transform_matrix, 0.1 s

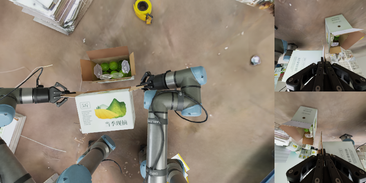R 507 -107 357, -18 78 -59, -94 -31 -11, 4. L 444 243 356, 10 -79 -60, 99 4 12, 3. Camera 484 -145 1108, -1 6 -100, 7 -100 -6
right matrix: 0.272 -0.945 -0.182 0.507 -0.541 -0.307 0.783 -0.107 -0.796 -0.114 -0.595 0.357; gripper: 0.004
left matrix: 0.072 0.992 0.102 0.444 0.608 0.038 -0.793 0.243 -0.791 0.119 -0.600 0.356; gripper: 0.003

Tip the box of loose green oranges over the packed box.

right matrix: 0.156 -0.950 -0.269 0.537 -0.561 -0.309 0.768 -0.101 -0.813 0.031 -0.582 0.340; gripper: 0.000
left matrix: -0.049 0.999 0.013 0.473 0.582 0.039 -0.812 0.248 -0.812 -0.032 -0.583 0.340; gripper: 0.000
